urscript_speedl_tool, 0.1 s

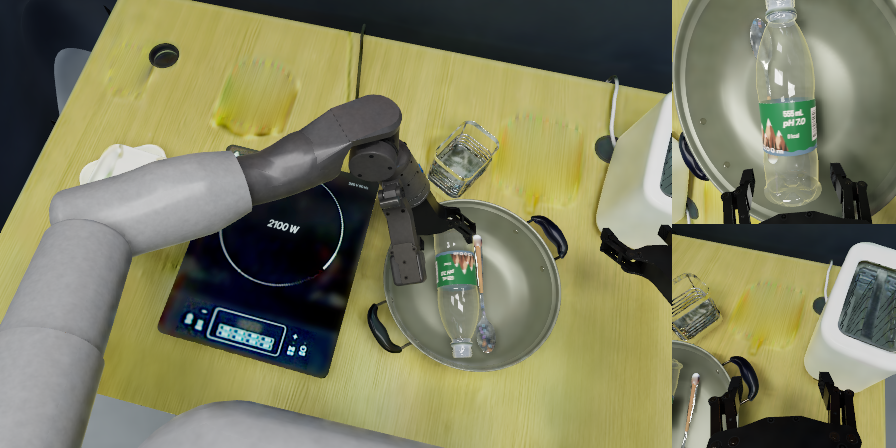R 411 675 241, -3 58 81, 100 -2 5, 72. L 170 786 271, 48 85 -21, -87 49 2, 72. Camera 884, 0 93 36, 100 0 0

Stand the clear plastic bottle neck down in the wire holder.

speedl(in_tool([0.000, 0.000, 0.000, 0.00, 0.00, 0.00]), a=5) # right
rq_move(0) # right
speedl(in_tool([-0.004, 0.004, 0.079, 0.08, -0.12, 0.00]), a=5) # left
rq_move(0) # left
